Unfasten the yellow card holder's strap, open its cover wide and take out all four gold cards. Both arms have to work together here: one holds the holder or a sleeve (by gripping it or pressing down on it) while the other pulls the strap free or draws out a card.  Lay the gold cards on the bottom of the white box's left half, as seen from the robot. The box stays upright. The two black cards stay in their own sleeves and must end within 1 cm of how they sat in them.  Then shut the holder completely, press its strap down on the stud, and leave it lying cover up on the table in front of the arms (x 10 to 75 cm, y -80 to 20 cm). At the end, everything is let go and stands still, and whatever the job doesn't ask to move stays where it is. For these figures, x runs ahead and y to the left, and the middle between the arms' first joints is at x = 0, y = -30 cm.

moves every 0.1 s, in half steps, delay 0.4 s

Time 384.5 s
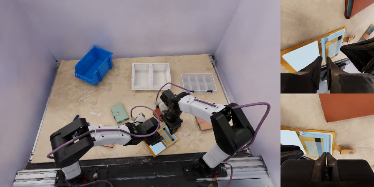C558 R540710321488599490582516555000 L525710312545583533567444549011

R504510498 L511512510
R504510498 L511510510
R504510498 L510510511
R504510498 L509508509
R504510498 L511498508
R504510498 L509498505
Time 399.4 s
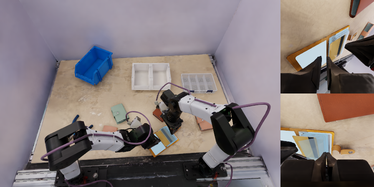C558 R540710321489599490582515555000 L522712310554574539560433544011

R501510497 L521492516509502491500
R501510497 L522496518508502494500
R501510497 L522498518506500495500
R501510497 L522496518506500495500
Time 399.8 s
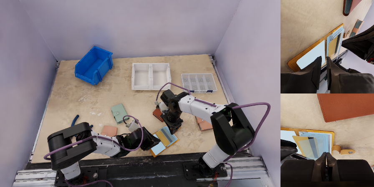C558 R540710321489599490582515555000 L522711310563563546550422538011

R501510497 L522494518506500495500
R501510497 L519494517505500496500
R501510497 L519494517505500496500
R501510497 L519494517505500496500
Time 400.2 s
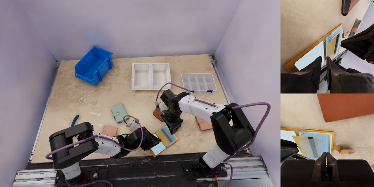C558 R540710321489599490582515555000 L523712310564562546549421537011

R501510497 L519494517505500496500
R501510497 L516494515505500496500
R501510497 L511494508
R501510497 L504494505
R501510497 L504494503
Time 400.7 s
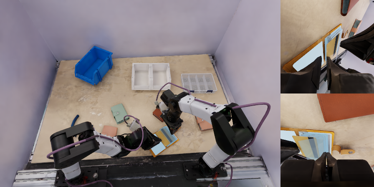C558 R540710321489599490582515555000 L524712311564561546549421537011

R501510497 L504494503
R501510497 L504496503
R501510497
R501510497
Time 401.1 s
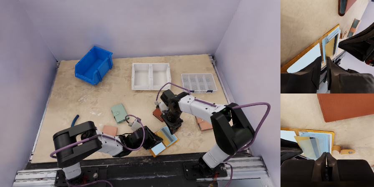C558 R540710321489599490582515555000 L525711311565560547548420535011

R501510497
R501510497
R501510497
R501510497 L501502502
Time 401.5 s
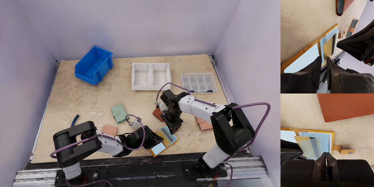C558 R540710321489599490582515555000 L526711312566559547548419535011

R501510497 L502500504
R501510497 L504500505
R501510497 L505500506
R501510497 L504502505
R501510497 L501504502
R501510497 L496502500
R501510497 L496500500
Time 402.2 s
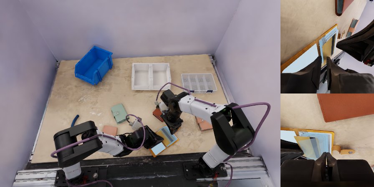C558 R540710321489599490582515555000 L526711312566559547547419535011

R501510497 L493500499501500502488
R501510497 L492500497501500502488
R501510497 L492500497501500502494
R501510497 L492500497
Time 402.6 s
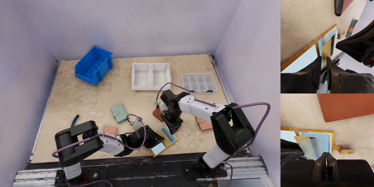C558 R540710321489599490582515555000 L527711312566559547547419535011

R501510497 L492500497
R501510497 L492502497
R501510497 L488496494
R501510497 L485490492
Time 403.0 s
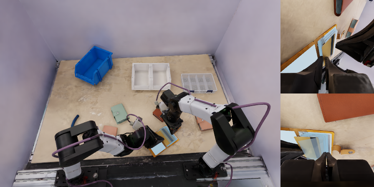C558 R540710321489599490582515555000 L527711312566558547547419535004

R501510497 L481486489
R501510497 L481482487
R501510497 L479486488
R501510497 L479488488
R501510497 L481494489
R501510497 L486496489
R501510497 L491500491
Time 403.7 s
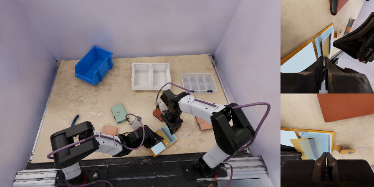C558 R540710321489599490582515555000 L526708312566558548547418534002

R501510497 L492502493
R501510497 L492500493
R501510497 L492500493
R501510497 L495498494
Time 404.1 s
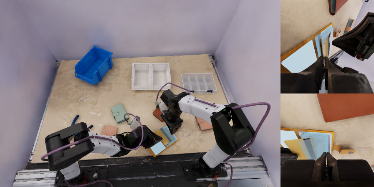C558 R540710321489599490582515555000 L524706312565558548547419534002

R501510497 L498498496
R501510497
R501510497
R501510497
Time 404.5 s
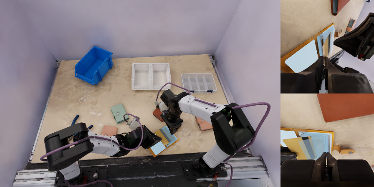C558 R540710321489599490582515555000 L523707311565559548548419534002

R501510497
R501510497
R501510497 L489490490
R501510497 L477482480
R501510497 L462468476497498499498
R501510497 L457458479496496500498
R501510497 L436440500491486509498
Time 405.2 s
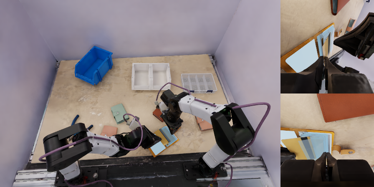C558 R540710321489599490582515555000 L523707311565559548548419534002

R501510497 L415430516486478518498
R501510497 L396428538481470525498
R501510497 L391428559479462526498
R501510497 L407456574479462526498
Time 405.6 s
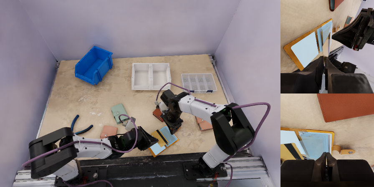C558 R540710321489599490582515555000 L518700308566558548547419534002

R501510497 L419486572479466526498
R501510497 L433504572482468522498
R501510497 L453508551485478516499
R501510497 L466502558489478510499
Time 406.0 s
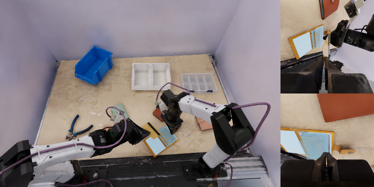C558 R540710321489599490582515555000 L506683313558562553544421543002

R501510497 L471496569490478507498
R501510497 L470488590494472505499
R501510497 L481488571495478503499
R501510497 L487490570495480503499
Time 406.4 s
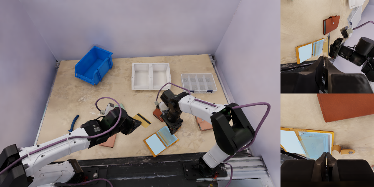C558 R540710321489599490582515555000 L496681323544569557543428555002

R501510497 L488492577495480503499
R501510497 L485490598496474502499
R501510497 L487492579498478501499
R501510497 L493496579498480501499
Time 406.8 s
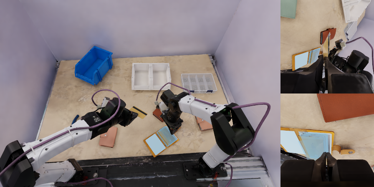C558 R540710321489599490582515555000 L492679333537571560538430561002

R501510497 L499496585498480501499
R501510497 L502494606498476501499
R501510497 L497498586498478501499
R501510497 L499500582498478501499
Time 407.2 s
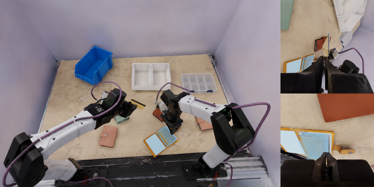C558 R540710321489599490582515555000 L491678344531572562532431565002

R501510497 L500502584499478503499
R501510497 L505500604501476502499
R501510497 L499504585501480502499
R501510497 L495510582499478503499
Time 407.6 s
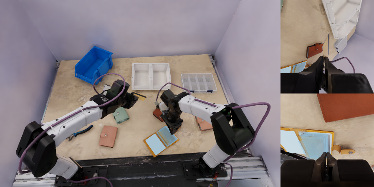C558 R540710321489599490582515555000 L492677355526573564527431567002

R501510497 L495508587498478501499
R501510497 L502504606498474501499
R501510497 L497510586498478501499
R501510497 L494524580495476503499
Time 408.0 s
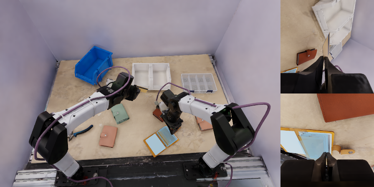C558 R540710321489599490582515555000 L495677366521572566522431569002

R501510497 L493532579491476504499
R501510497 L500530593491474504499
R501510497 L493532579491476504499
R501510497 L487538562489476505499
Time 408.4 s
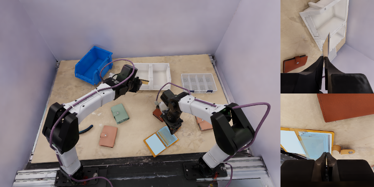C558 R540710321489599490582515555000 L497676378516572568516430570002

R501510497 L484538550489478505499
R501510497 L487532553491480504499
R501510497 L486534549491482504499
R501510497 L481536540489484505499
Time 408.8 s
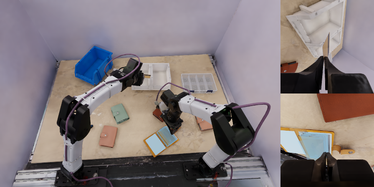C558 R540710321489599490582515555000 L500678389511573567510432572002

R501510497 L481534534490484507499
R501510497 L479530530492486506499
R501510497 L481530529494486505499
R501510497 L480532527494488505499
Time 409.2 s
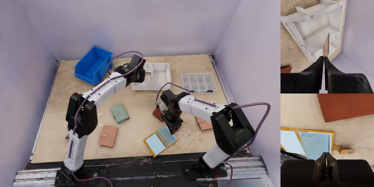C558 R540710321489599490582515555000 L501680395507575566505434575001

R501510497 L482532531494488505499
R501510497 L482530527494488505499
R501510497 L479528521494490505499
R501510497 L476526514494490505499
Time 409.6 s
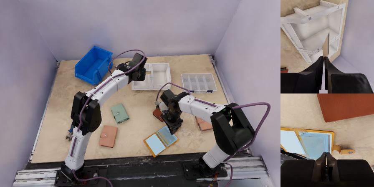C558 R540710321489599490582515555000 L502681398504576565503435576001

R501510497 L477524513495492504499
R501510497 L478522515497492504499
R501510497 L479520517497492504499
R501510497 L481518516497494504499
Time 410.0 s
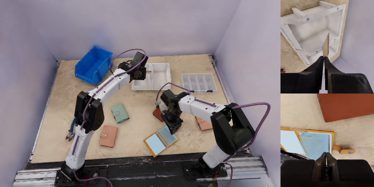C558 R540710321489599490582515555000 L502682400503577564502436577001

R501510497 L487514511
R501510497 L496508502
R501510497
R501510497 L505496497
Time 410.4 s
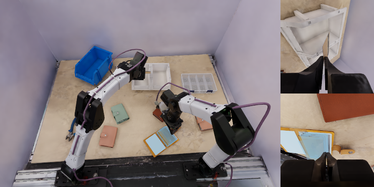C558 R540710321489599490582515555000 L501683401501578563501437578001

R501510497 L505496497
R501510497 L505496497
R501510497 L505496497
R501510497 L504496498
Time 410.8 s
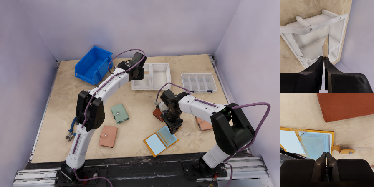C558 R540710321489599490582515555000 L499685402499579562500438579001

R501510497 L504496498
R501510497 L502496499
R501510497 L502496499
R501510497 L500496500
R501510497 L501518502497502499499
R501510497 L502540504493502499499
R501510497 L502562504488504499499
R501510497 L504580503484506499499
R501510497 L503576501485506501499
R501510497 L499572503485506501499
R501510497 L498556505487504500499
R501510497 L501548506488506499499
R501510497 L500544504488506499499
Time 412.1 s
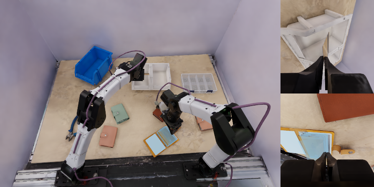C558 R540710321489599490582515555000 L499690402499580560501440580001

R501510497 L499542498490506498499
R501510497 L498538496491506500499
R501510497 L498532496493506499499
R501510497 L498538496493506499499
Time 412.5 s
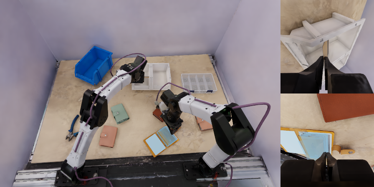C558 R540710321489599490582515555000 L499697403499583556501444583001

R501510497 L498542496493504499499
R501510497 L500544496494504501499
R501510497 L499538498494504501514
R501510497 L499536498494504501511
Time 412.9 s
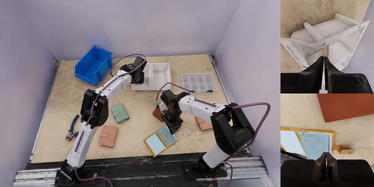C558 R540710321489599490582515555000 L499699403500583555501445583001

R501510497 L497534499494504501509
R501510497 L499532498494504501500
R501510497 L498530496494504501500
R501510497 L496528497494504501500
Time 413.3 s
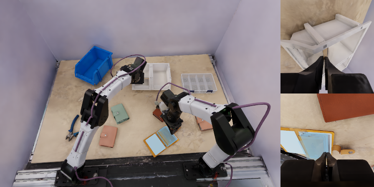C558 R540710321489599490582515555000 L499700403500583555501445583007

R501510497 L496528497494504501500
R501510497 L496528497494504501500
R501510497 L496522497494504501500
R501510497 L497512499
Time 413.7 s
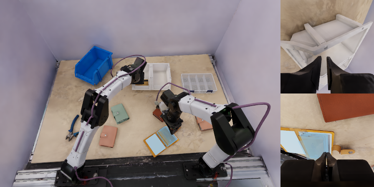C558 R540710321489599490582515555000 L500701403500583555501445583012

R501510497
R501510497 L502494499
R501510497 L502492499
R501510497 L502492499
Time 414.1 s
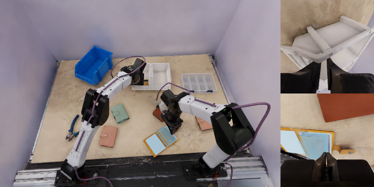C558 R540710321489599490582515555000 L499705403501585553503447585012

R501510497 L500492500
R501510497 L500492500
R501510497 L500492500
R501510497 L501492502
R501510497 L503492501
R501510497 L503494501
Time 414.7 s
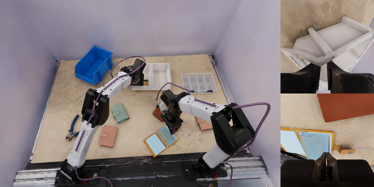C558 R540710321489599490582515555000 L499705403501585552503448585012

R501510497
R501510497
R501510497
R501510497 L500482496
